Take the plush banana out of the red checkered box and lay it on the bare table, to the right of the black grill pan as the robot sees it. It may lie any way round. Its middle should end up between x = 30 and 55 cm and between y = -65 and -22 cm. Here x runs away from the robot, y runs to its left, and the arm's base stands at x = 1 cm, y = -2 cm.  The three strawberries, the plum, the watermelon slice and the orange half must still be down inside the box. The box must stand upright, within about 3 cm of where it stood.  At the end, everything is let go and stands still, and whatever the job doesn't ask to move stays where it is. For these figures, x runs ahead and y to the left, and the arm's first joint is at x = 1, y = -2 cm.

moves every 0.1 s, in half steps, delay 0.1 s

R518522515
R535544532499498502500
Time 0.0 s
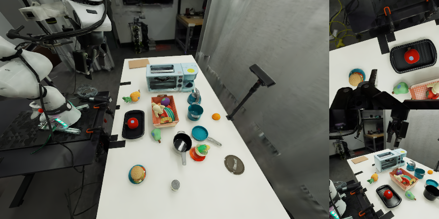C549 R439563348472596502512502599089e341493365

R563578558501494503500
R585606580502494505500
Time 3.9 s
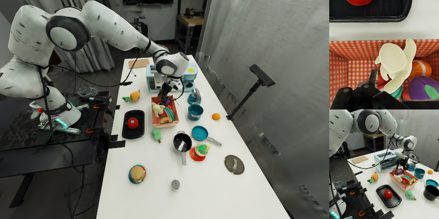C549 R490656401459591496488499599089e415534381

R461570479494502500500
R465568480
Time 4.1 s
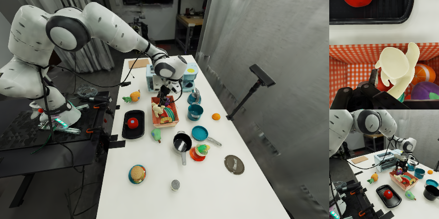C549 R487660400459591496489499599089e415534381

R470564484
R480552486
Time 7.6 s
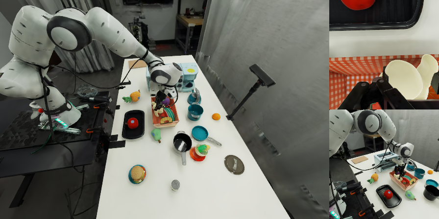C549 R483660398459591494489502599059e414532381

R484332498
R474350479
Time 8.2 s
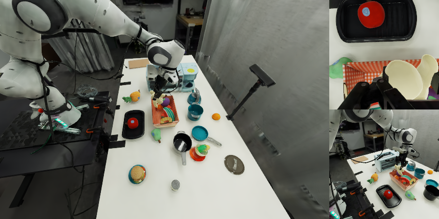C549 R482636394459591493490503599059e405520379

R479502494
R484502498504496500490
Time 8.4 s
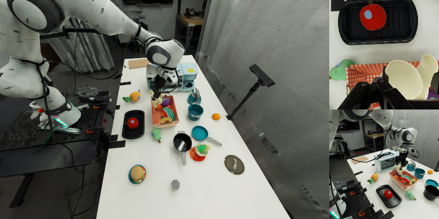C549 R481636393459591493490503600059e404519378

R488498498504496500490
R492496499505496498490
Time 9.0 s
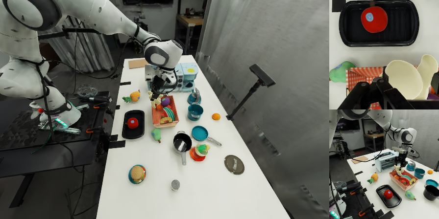C549 R480636392459591494488502599059e403517378

R502502505
R502502505
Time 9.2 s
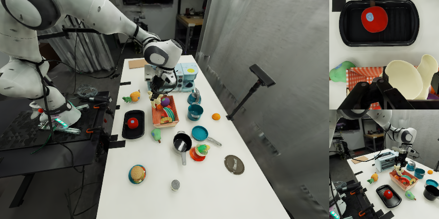C549 R480636393459591494488501599059e403517378

R502502505
R502502505
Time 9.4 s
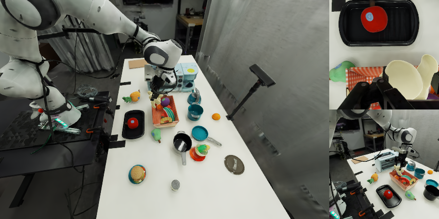C549 R480636393459591494488501599059e403517377

R503502503
R503502503
R503502503
R503502503
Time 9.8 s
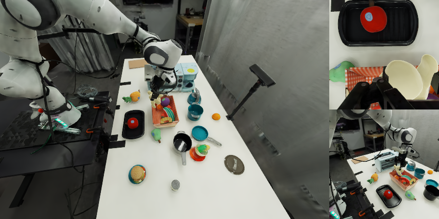C549 R480636393459591494488501599059e403517377

R504502501
hold
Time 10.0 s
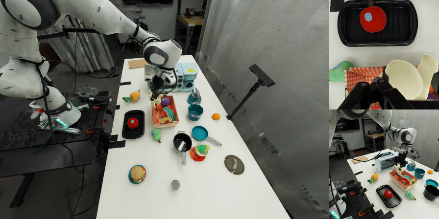C549 R479636393459591495488501599059e403517377

hold
R494504466498500495490
R486508430497498490490
R471510380497496480490
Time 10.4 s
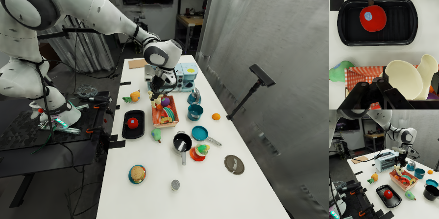C549 R480637390462592495489500599059e402516376

R454508339496492471490
R439500316495490462490
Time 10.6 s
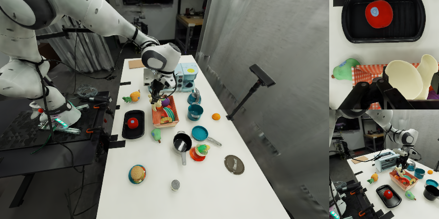C549 R481639382467594495489501599059e400514374

R428494312493488457490
R420490317493486452490
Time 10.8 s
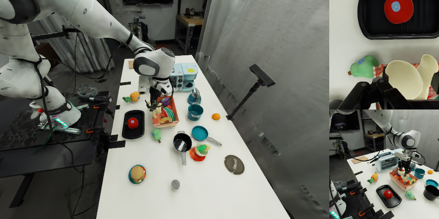C549 R479641367477597495488503599059e394509370

R419492326493486450490
R420508335493484450490
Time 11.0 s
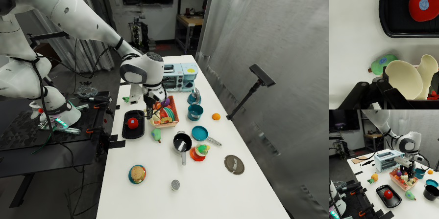C549 R475642349493599493486506599059e386504365

R422522340494484453490
R431558360494486455490
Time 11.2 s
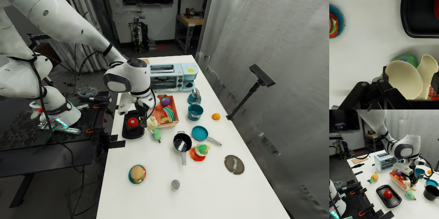C549 R470644337506599491484510598059e382502362

R440588381494486459490
R455616421496488466490
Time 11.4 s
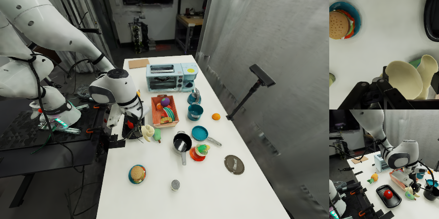C549 R467648329515598490484512598059e383502359

R472634449497490473490
R490636477498492484490
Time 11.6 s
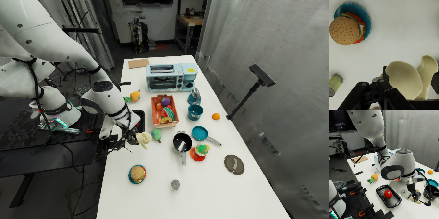C549 R463656323523597490483515597059e387506354

R500632494499494491490
R508612501500496496490
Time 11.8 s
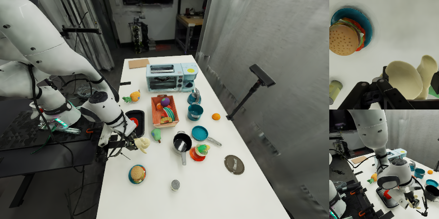C549 R461668322526596490483515597059e396513348

R516594504
R519570501
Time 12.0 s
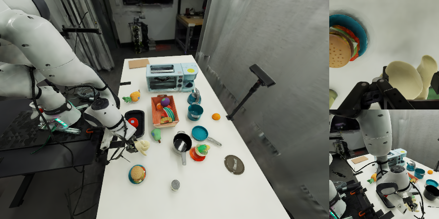C549 R461674323526596490482515597059e399517346

R516554498
R514534497
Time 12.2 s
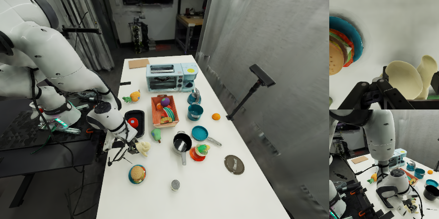C549 R462678323527596490482515597059e403521345

R512518496
R510508497
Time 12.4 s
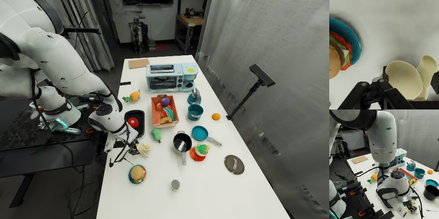C549 R462680322527596490482515597059e404523344

R509502499
R507502498
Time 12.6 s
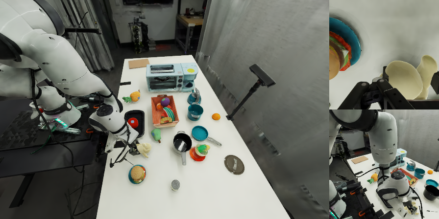C549 R463680322527596490483515597059e404523344

R506502500
R504502500
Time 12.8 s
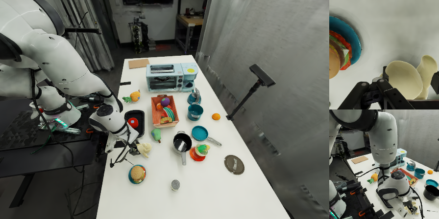C549 R463680322527596490482515597059e404523344

R502504501
R502502501
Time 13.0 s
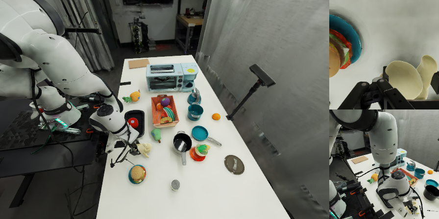C549 R463680322527596490481515597059e404523344

R500502500500498500530
R500500500500500500530
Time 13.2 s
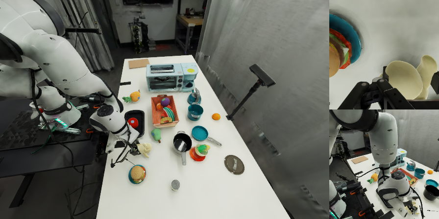C549 R463680322527596490481516597063e405523344

R500498500500500500530
R500496500500500500523
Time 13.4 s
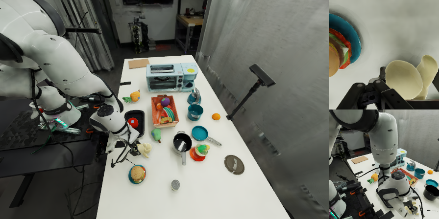C549 R463680322527596490481516597080e405523344

R498494499500500500514
R497490501500500500505
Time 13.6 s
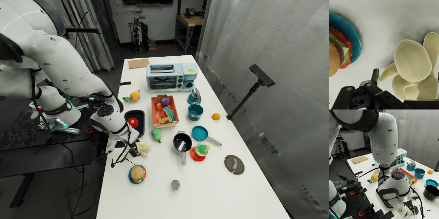C549 R463680322527596490481516597089e405523344

R493472502
R490454503
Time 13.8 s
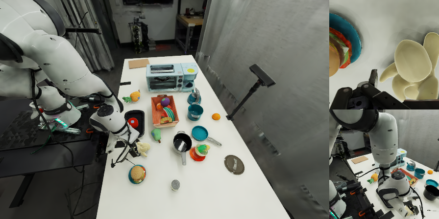C549 R464680322528596490481516597089e404523344

R483420506
R473390509
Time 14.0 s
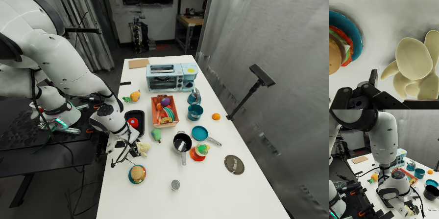C549 R465676322529595489481517597089e402520345

R460368515
R452354518502500505500
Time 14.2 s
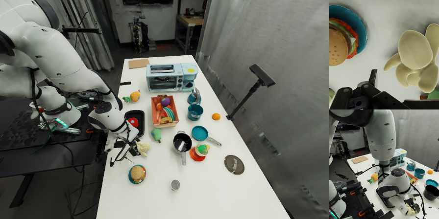C549 R465671322530595489481517597089e399516346

R448364519502500505500
R448376519502500505500
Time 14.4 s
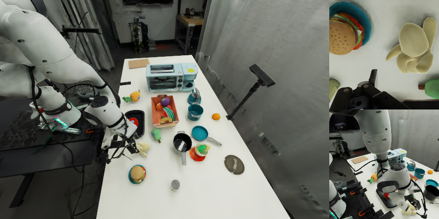C549 R464659322530595489481517597089e390508350

R451414516502500507500
R458448514502500507500
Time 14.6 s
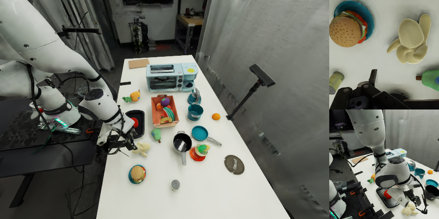C549 R462654323530595489481517597089e385505352

R466474511502500505500
R470490510502500505500
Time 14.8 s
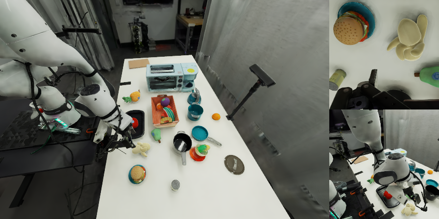C549 R461652324529595490481517597089e382503353

R474494507502502505500
R477494504
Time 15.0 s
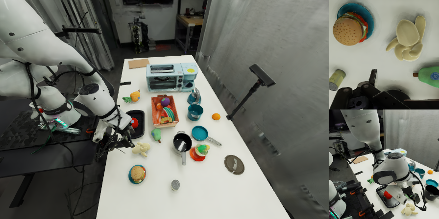C549 R460652324529595490481516597089e381502353

R483490504
R489490502
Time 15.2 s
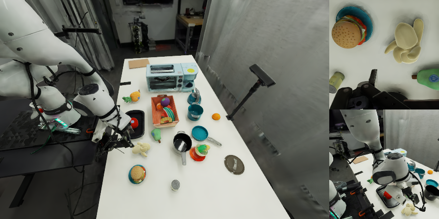C549 R459652324527596490481515597089e380502353

R493492502
R496496500
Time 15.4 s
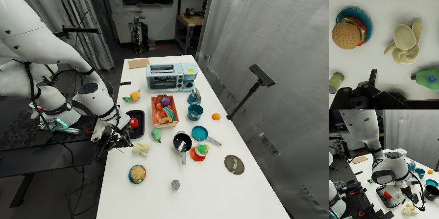C549 R458651324527596490481515597089e379501354

hold
hold
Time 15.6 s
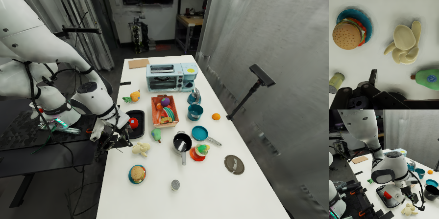C549 R458650324527596490481515597089e379501354

R503502499
R504502500
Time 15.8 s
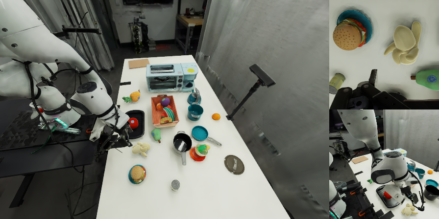C549 R457650324527596490481515597089e379501354

R504502500
R504502501
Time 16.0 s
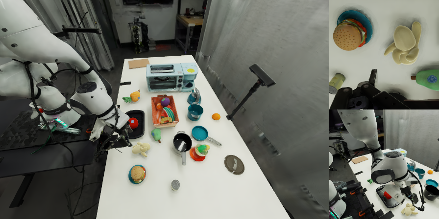C549 R458650324527596490481515597089e379501354

R504502501
R504502500
R504502500
R504502500
R504502500
R504502500
R504502500
R503502499
R503504499
R503504499
R500504500
hold
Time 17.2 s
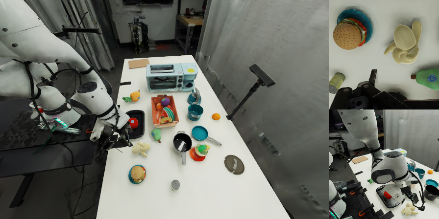C549 R458651324527596490481515597089e379501354

hold
hold
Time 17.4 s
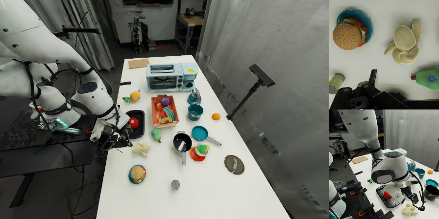C549 R458651324527596490481515597089e379501354

done
